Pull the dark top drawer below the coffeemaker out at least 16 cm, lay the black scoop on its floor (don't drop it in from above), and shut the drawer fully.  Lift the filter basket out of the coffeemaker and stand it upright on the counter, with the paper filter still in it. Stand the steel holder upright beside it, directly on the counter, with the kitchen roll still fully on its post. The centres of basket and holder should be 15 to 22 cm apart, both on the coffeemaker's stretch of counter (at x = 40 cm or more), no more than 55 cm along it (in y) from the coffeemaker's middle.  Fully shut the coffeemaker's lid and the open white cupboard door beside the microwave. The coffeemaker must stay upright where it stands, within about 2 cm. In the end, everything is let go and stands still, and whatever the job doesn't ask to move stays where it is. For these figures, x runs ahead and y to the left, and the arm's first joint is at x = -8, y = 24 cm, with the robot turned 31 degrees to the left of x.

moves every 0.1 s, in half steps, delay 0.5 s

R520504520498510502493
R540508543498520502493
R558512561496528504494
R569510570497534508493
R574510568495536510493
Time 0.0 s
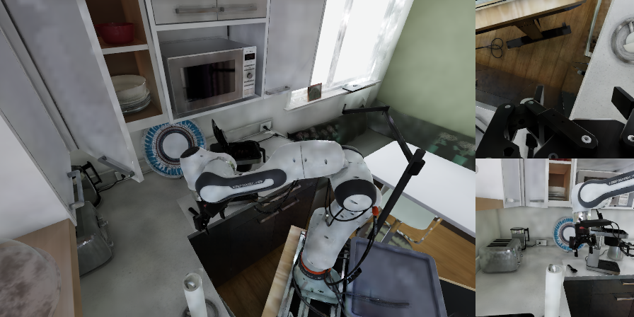C537 R482691387519598489437504423087e587611374

R576508561495536510495
R575510557495538510493
R573510558497538510493
R571512558497538510493
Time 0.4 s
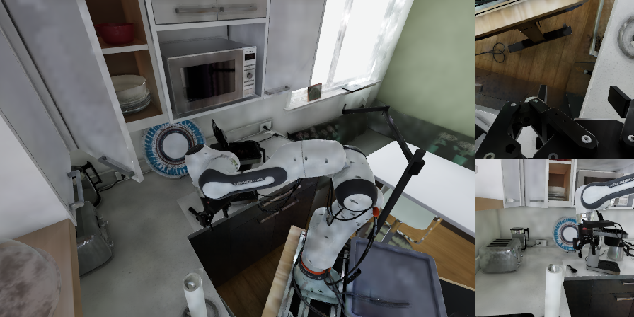C537 R488693395519597487430504429078e590611373

R569512558497538510493
R569512558495538510493
R567512558495538510495
R567512558497538510493
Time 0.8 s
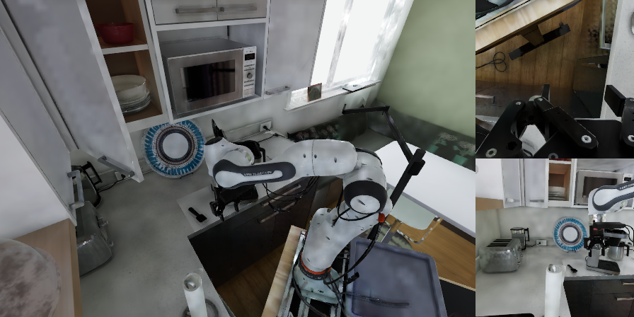C537 R498695406514597482419501442065e598612371

R567514558497538510493
R566514558497536510493
R567516558497536510493
R568518560499538510493
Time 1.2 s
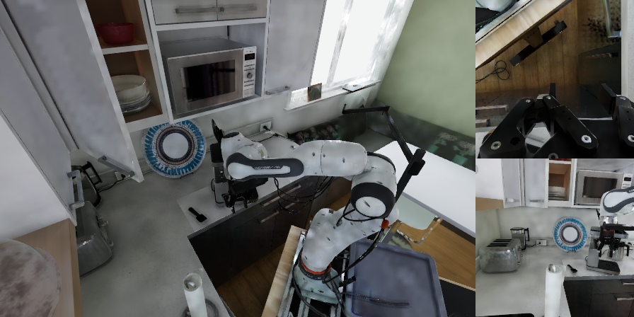C537 R508697416508597478410497456058e603613368

R570518560499536508495
R570520562499536506493
R570522562499536506493
R570524564501536506493
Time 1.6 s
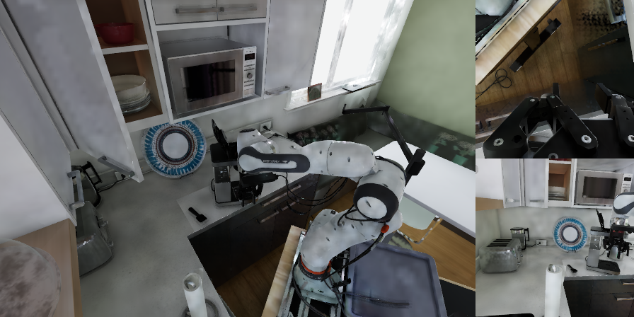C537 R518699426500597475404493473049e607615365

R572526564502536504500
R574528564502534500500
R574528564502532500500
R572532564502530498500
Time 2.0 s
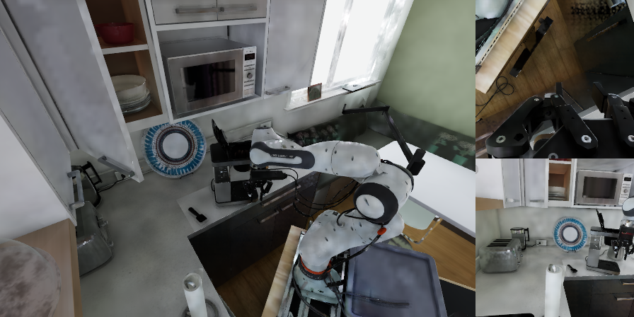C537 R528703436492596473401489490036e608615363

R572536566502530496500
R570538566501530494500
R570540566501528494500
R570542566499528492500
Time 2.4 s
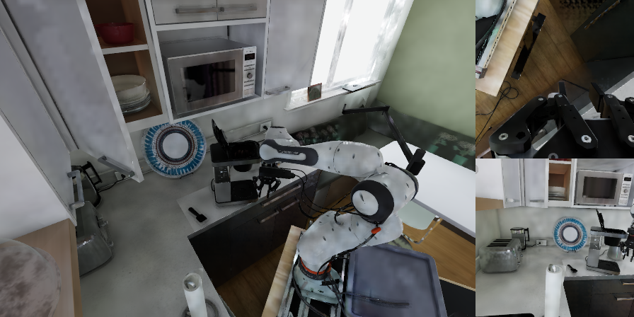C537 R538706445485595474401487506036e608615363

R570542566499528492500
R572544568499528492500
R573544570499528492500
R573542570499528492500
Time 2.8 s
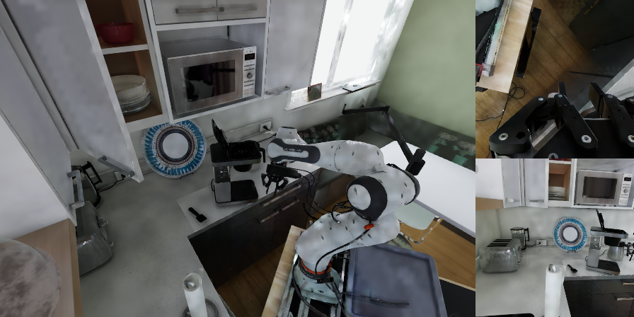C537 R548711454482596476403487520036e606615364

R575542570499528492500
R575542572499528492500
R575542572499528492500
R573542572499528492500
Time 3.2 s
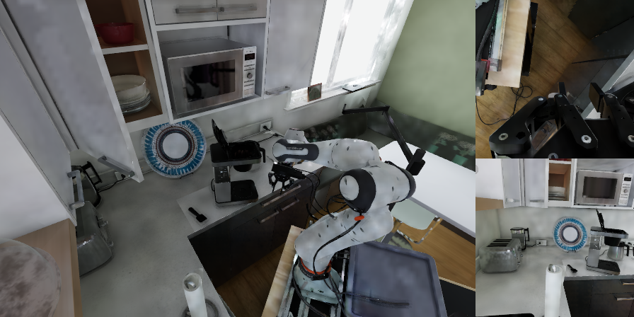C537 R557718462480596478406488533036e603613368

R571544572499528492500
R567544570497530494500
R563548571497532494500
R561550573498532496500
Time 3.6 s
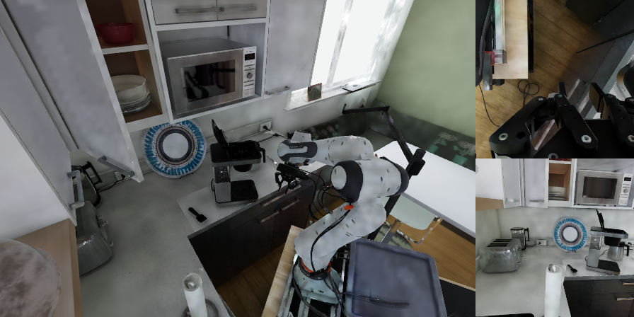C537 R568725471479596481412490546036e600612375

R559554575498532496500
R557556575504528504500
R555560577511524513500
R555562575518520520500
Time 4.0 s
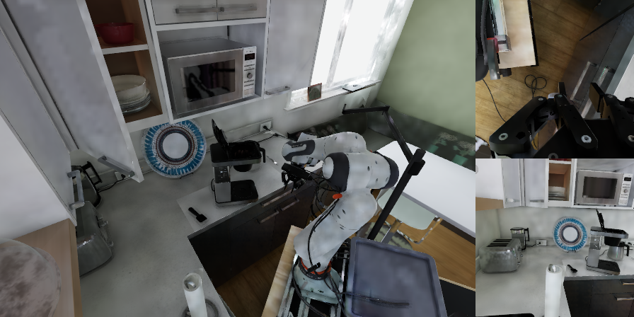C537 R579732480480597484419493558036e595612385

R555562571525514528500
R552560570529508532500
R546560566533504535500
R542560566537504535500
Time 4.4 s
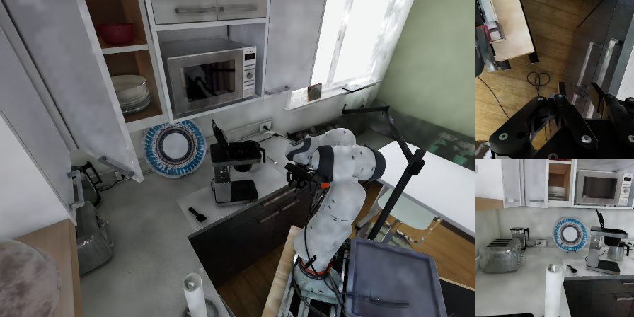C537 R585740488476596489428490568036e591612394

R536562565537502535500
R530562564537502537500
R522562562538500539500
R520562564538500539500
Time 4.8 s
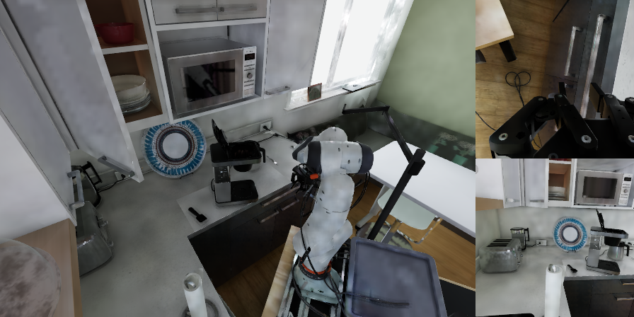C537 R591748496459591503436469571036e588615405

R515546553527500528500
R514542549524500526500
R508534549524500524500
R506530548524500524500
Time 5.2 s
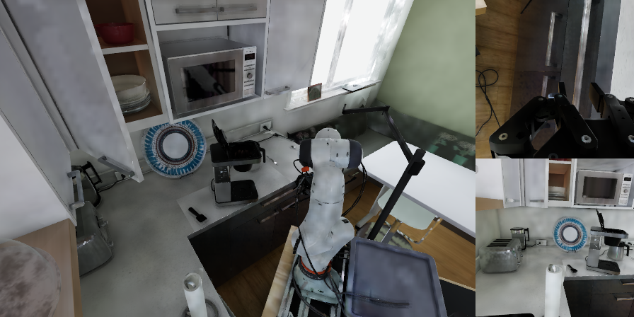C537 R595757503444580522447445564036e587621418

R510526539520500520500
R509522535518500518500
R509518533516500517500
R507514532515500515500
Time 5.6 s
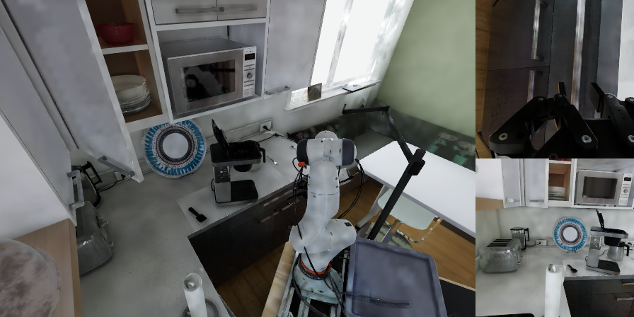C537 R597765508433566533457429556036e590629430

R507514530515500515500
R507512530515500513500
R506512528515502513500
R506510526511502511500
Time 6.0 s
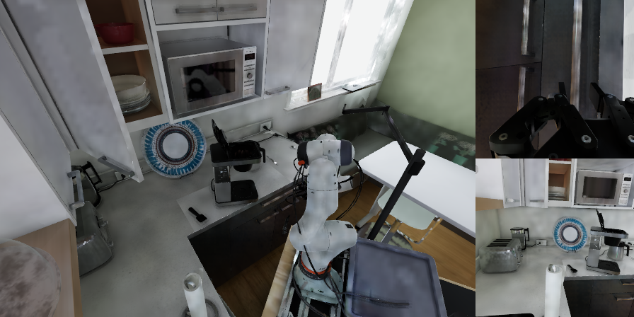C537 R598769511428558537464422551036e593635436

R506504522509500509500
R504500520507500507500
R504496518507500505500
R502494518506500503500
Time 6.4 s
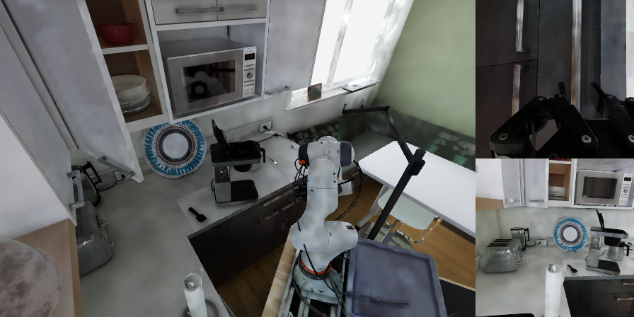C537 R599771513425553540467418547036e595638440

R501494516506500503500
R503496512
R503498508
R502500502
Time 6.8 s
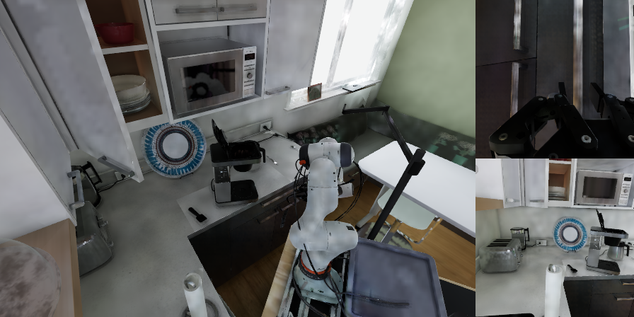C537 R599772514424551541469417546036e596641441

hold
hold
hold
hold
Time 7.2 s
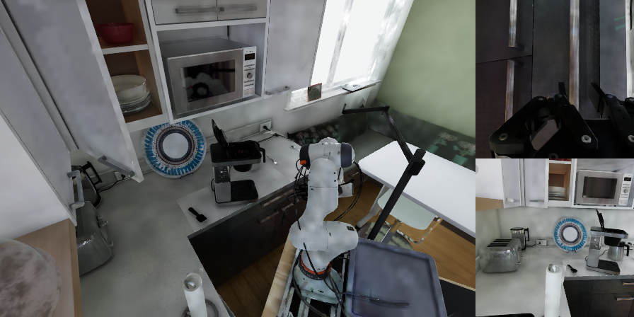C537 R600771516423548542471415544036e597641442

R475512512
R452524526
R433536534
R442542529
R456542522495500492500
R475534516495500492500
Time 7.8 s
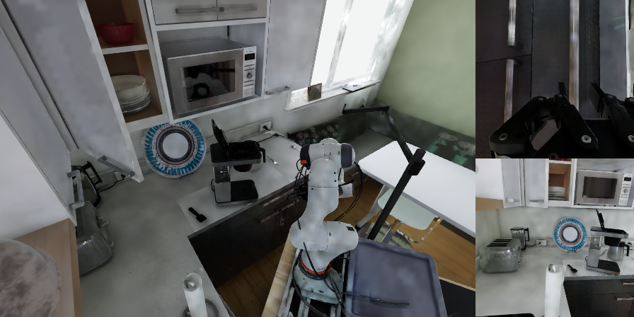C537 R598771516423547543472415544036e597642443

R485522515497500492500
R495516510497500492500
R501514506497502492500
R502512504497502492500
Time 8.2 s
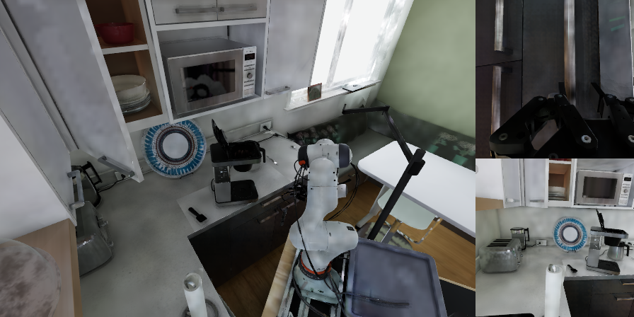C537 R590775520422545543473414543036e596644444

R502512502497502492500
R502512502497502492464
R502512502497502492464
R500508500497500494467
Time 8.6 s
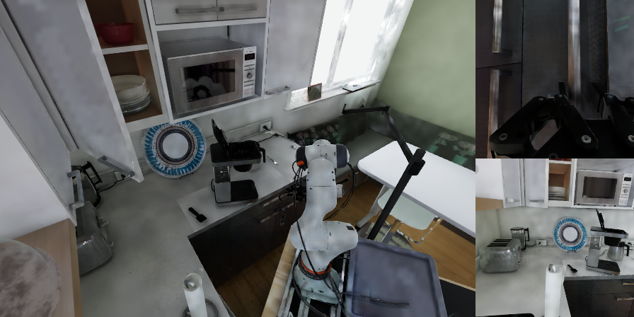C537 R588776521422545542473414543036e594646445

R498506498498500496476
R500502498498500498484
R500502498498500498484
R500502498498500498484
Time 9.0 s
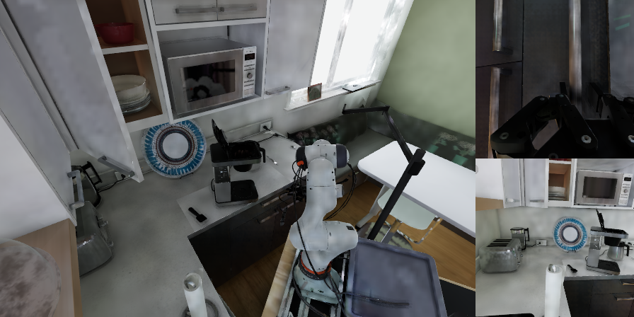C537 R588777522423547543472414543024e594646446

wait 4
R516502472
R534502449
R547500425
R563500400
R578500381
R583500370
R586498368
R585498370
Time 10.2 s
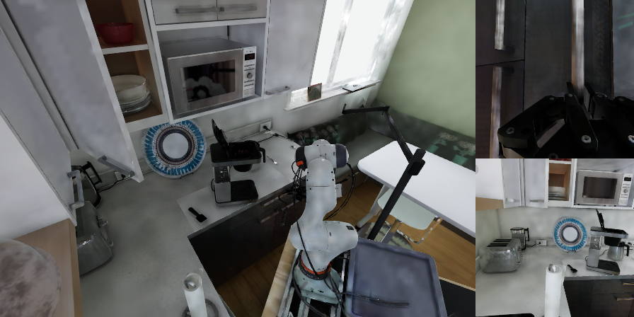C537 R589777521423547543472415544017e594645445

R579498376
R578498381
R574496385
R572496387
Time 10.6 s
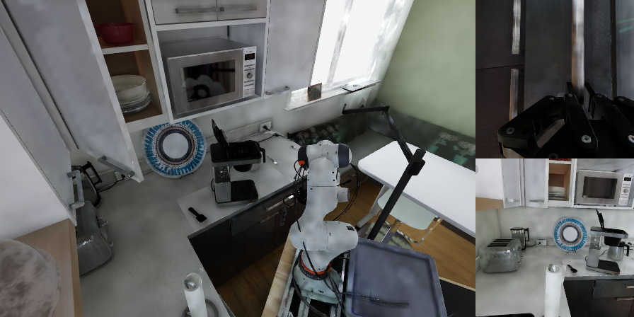C537 R596777510423547543472415544017e597644444

R565496400
R558496410
R553496419
R547496425
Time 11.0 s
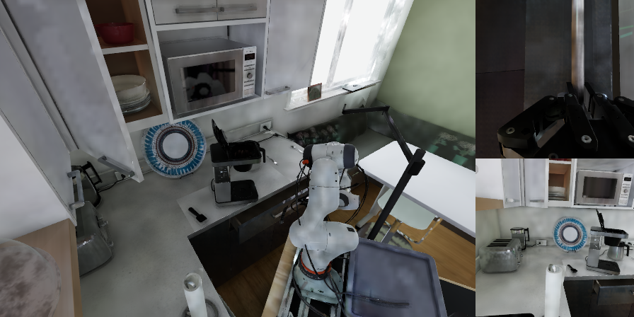C537 R605777496423547543472415544017e602642441

R537496442
R528496455
R500500500500500500490
hold
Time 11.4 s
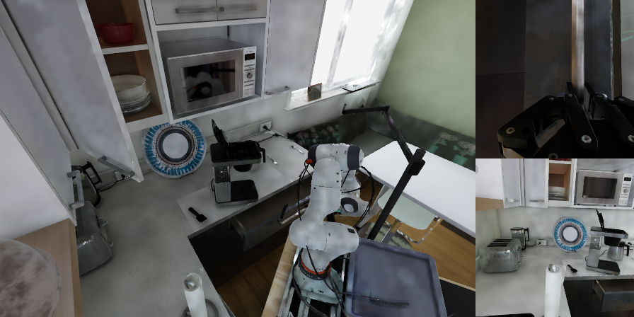C537 R612777485423548543471415544017e606641440

R500498498
R500496498
R500494498
R500494496
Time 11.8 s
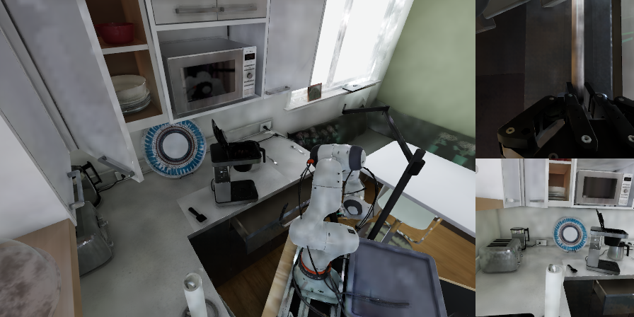C537 R614777482423548543471415544017e608641439

R500494496
R500494496500500500526
R500494496500500500526
R500494496500500500526
R500492496500500500524
R498492496500500500515
R498492496500500500506
R498492496
R498492496
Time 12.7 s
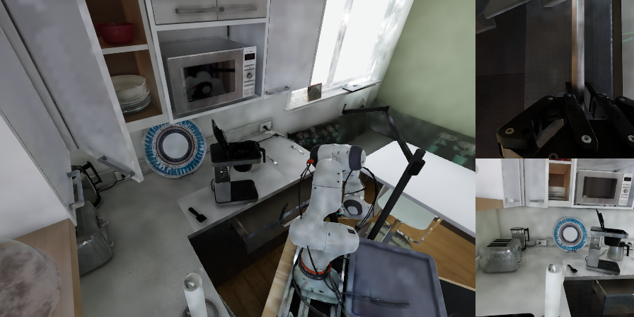C537 R614777482423548543471415544027e608641439

R498492496
R498492496
R497494494
R497496494
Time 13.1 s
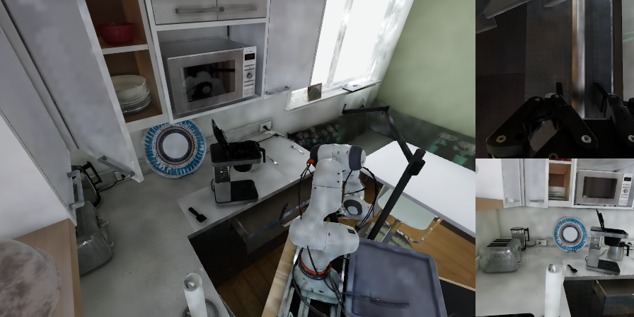C537 R614777482423548543471415544042e608641439

R498500496
R526478482
R553454467498498500500
R545436470487498487500
R525422484478498478500
